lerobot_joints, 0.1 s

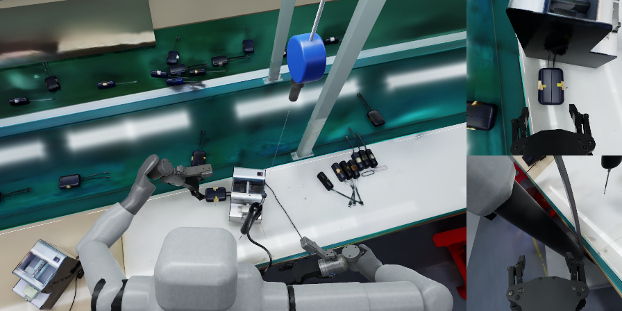R joints -60 95 -5 -100 61 -22 64, 102 -243 94, -23 90 -38, 83 -3 -56, 72. L joints -36 34 42 -91 4 44 -69, 436 71 79, 8 -55 -83, -98 -19 2, 72. Camera -35 -43 1296, 46 0 -89, 4 -100 2
{"right_j1.pos": -59.8, "right_j2.pos": 95.0, "right_j3.pos": -4.7, "right_j4.pos": -99.8, "right_j5.pos": 60.6, "right_j6.pos": -22.5, "right_j7.pos": 64.4, "right_grip.pos": 100, "left_j1.pos": -35.9, "left_j2.pos": 33.6, "left_j3.pos": 42.4, "left_j4.pos": -91.4, "left_j5.pos": 3.8, "left_j6.pos": 44.1, "left_j7.pos": -69.4, "left_grip.pos": 100}

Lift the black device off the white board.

{"right_j1.pos": -59.8, "right_j2.pos": 95.0, "right_j3.pos": -4.7, "right_j4.pos": -99.8, "right_j5.pos": 60.6, "right_j6.pos": -22.5, "right_j7.pos": 64.4, "right_grip.pos": 100, "left_j1.pos": -39.5, "left_j2.pos": 32.9, "left_j3.pos": 48.0, "left_j4.pos": -89.7, "left_j5.pos": 5.1, "left_j6.pos": 43.2, "left_j7.pos": -69.8, "left_grip.pos": 100}
